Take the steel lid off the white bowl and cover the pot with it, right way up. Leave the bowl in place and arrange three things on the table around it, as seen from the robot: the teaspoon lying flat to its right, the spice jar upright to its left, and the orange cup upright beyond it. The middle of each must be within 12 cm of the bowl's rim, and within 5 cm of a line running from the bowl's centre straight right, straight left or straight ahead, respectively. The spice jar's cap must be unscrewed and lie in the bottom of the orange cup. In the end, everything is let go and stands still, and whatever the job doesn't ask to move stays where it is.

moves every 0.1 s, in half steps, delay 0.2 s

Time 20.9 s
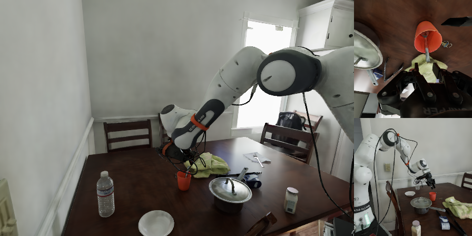C513 R518609465532587537423501564039e571494367

R497506508
R500498506
R503494503
R504492500
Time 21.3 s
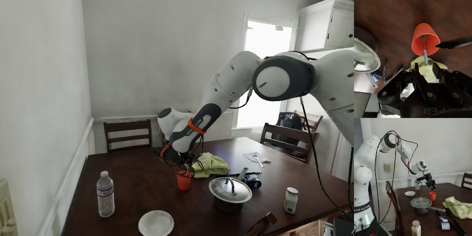C513 R517611466533586538424500565039e570495367

R503494497
R502496495
R502496495
R502496495
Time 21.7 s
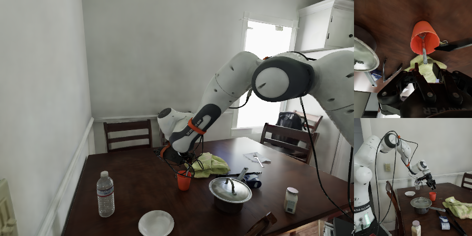C513 R517611467533586539424500565039e570496368

R502496495
R502498495
R502498495
R504500494
R504500494
R504502494
R502502495
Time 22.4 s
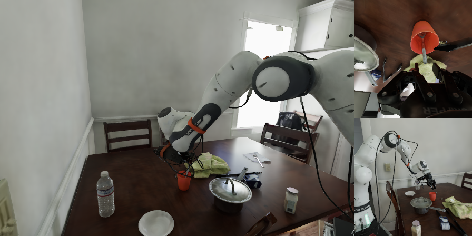C513 R517610467533586539424500565039e570495367

hold
hold
hold
R502516510498494501500
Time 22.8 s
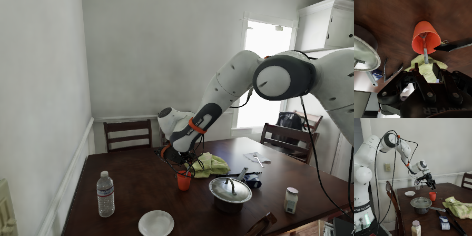C513 R518611466533586538424500565039e570495367

R504532520498490501500
R506544528498488501500
R505552535499484503500
R502554538499484503500
R499552537498484501500
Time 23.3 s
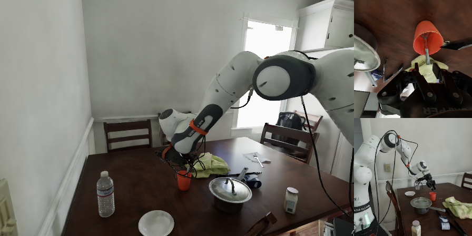C513 R520613467532586539422500563039e570496368

R496544534498486501500
R495538530500486500500
R490528525501490502500
R489522521501492502500
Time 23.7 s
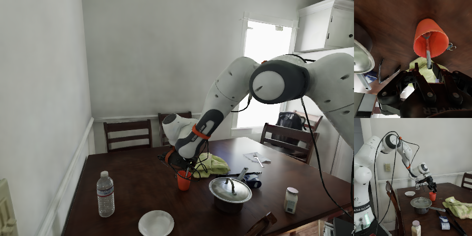C513 R521619470530586540420501559039e570497370

R488516520499492503500
R490514519499494503500
R490514519498494501460
R492514518498494501460
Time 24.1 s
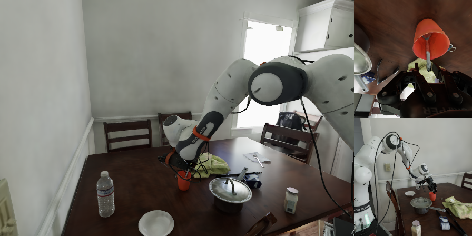C513 R521620470530586541419500559039e569498371

R491514516500494500464
R491510514500496500475
R491508510500498500485
R493506505500500500488
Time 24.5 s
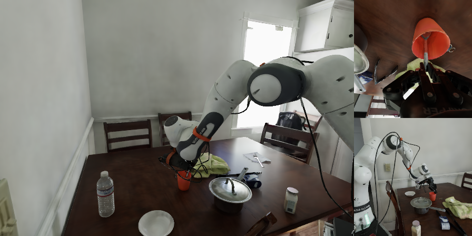C513 R521621472529586541417500556012e569499371

R496506501500500500488
R499504498498502501488
R500504496
R500504496
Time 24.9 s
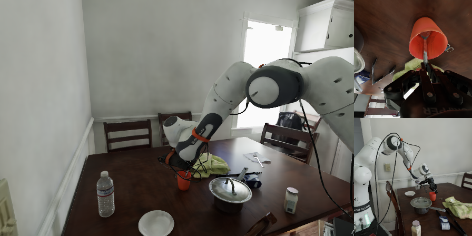C513 R520621473528586542417500556012e569500372

R502504495
R502504495
R502498495
R500490496
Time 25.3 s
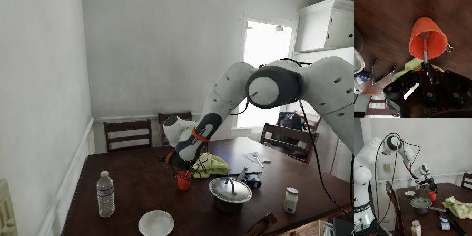C513 R520621473528586542417500556012e569500372

R502478495
R503464497
R504438499
R507414502
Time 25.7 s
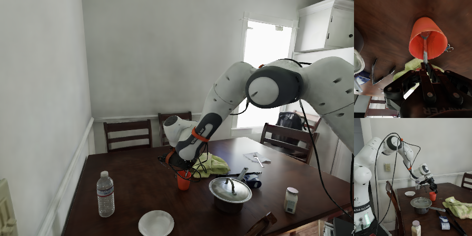C513 R520621473528587541417500556012e569500372

R511386500
R514370499
R516374496
R519388493
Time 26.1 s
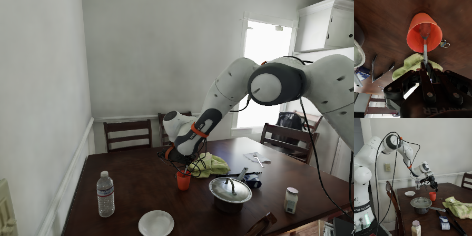C513 R519610475528587542417500556012e571496371

R518422491
R517450489
R517470489
R517478489
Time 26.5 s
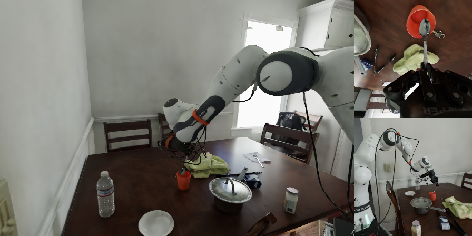C513 R519600476527587542417499556012e574492369

R517480489
R515480490
R511482489
R510486492
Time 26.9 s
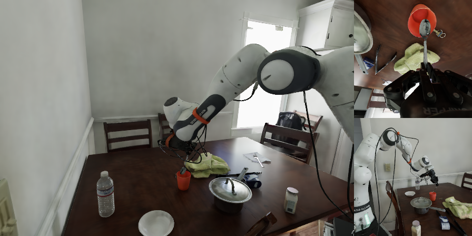C513 R520599475528587541417500556012e575491368

R506492493
R503498497
hold
R496504501
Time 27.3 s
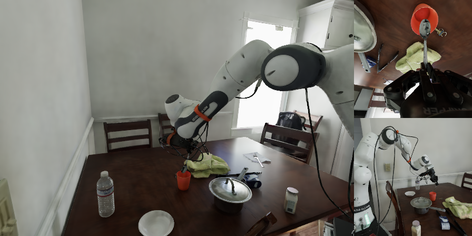C513 R521597474528587540418501557012e576489368

R497502503
R498502505
R498502507
R498502507
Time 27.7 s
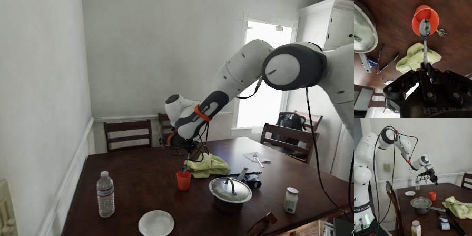C513 R521597473528587540417501556012e576489367

R498502507
R498502507
R498502507
R497490497501500502490
R495480487497500503490
R492488462489502511490
R491496439481502516490
R491516416472502522490
R491530400466502524490
R492542398463502527490
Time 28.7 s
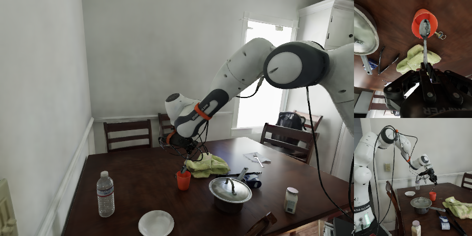C513 R520598467525591534418501558012e578487367

R492548402465502531490
R492552407465502531490
R493554410465502531490
R491554411465502531490
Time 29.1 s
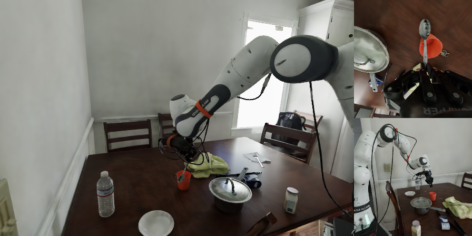C513 R519606456516597519419502559012e580486367

R490554414466502533490
R490556418467504532490
R489558423467504532490
R490562429469504529490
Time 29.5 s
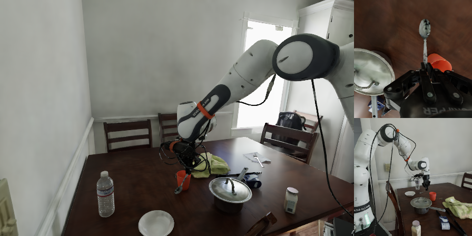C513 R518617442502600499420502560012e583485370

R488566436469504529490
R487572451473504525490
R487572462479504523490
R488552479487504516490
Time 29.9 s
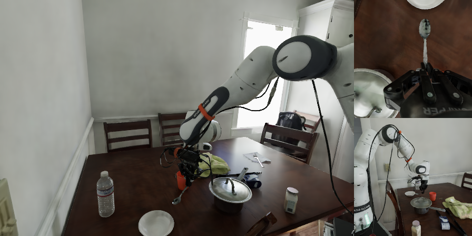C513 R517627433490598483421502561012e584487374

R488546492494504511490
R489540500497504510490
R486528503499504509490
R487530505498504507490
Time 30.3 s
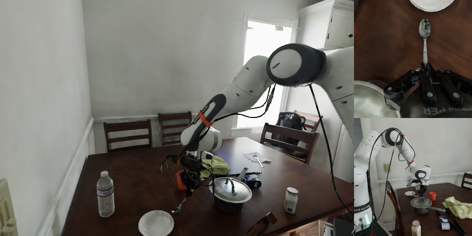C513 R518634431488597480421503561012e584490378

R488528507500502506490
R486524508500502506490
R484522508498504507490
R484520508498504507490
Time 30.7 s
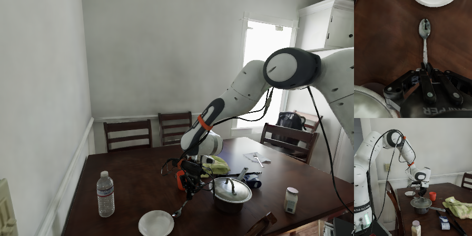C513 R519638431488597480421503561012e583492380

R485522510498504507490
R485526510500504506490
R487532510500504506490
R486530508500504506490
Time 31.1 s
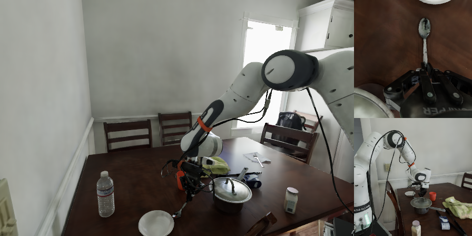C513 R519639431487597480421502561012e582494381

R486526508500504506490
R485520506498502507490
R485514506498502507490
R484512504498504507490
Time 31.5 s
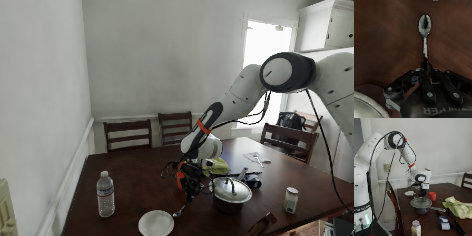C513 R519642432487597480421502561012e582495381

R484510504498504507490
R487510505
R491506504
R495502504
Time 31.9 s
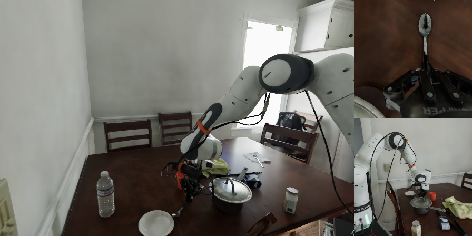C513 R517643432484597479421501562012e582496382

hold
hold
hold
hold
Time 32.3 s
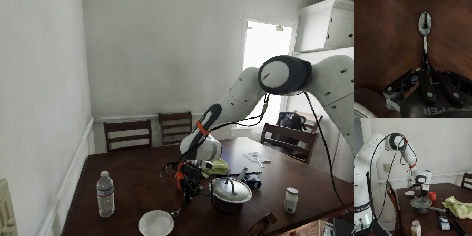C513 R517643432484596479422500562012e582497383

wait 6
R502498499499500498518
R502498499499500498518
R502498499499500498518
R502498499499500498509
